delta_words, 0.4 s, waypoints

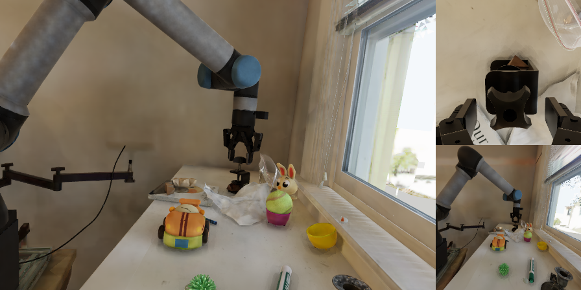R 85 152 853, 1 100 0, 79 0 -61, 56. Camera 267, 1 13 99, 100 -9 0

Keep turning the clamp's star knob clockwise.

R left 2 ccw 23 open 1
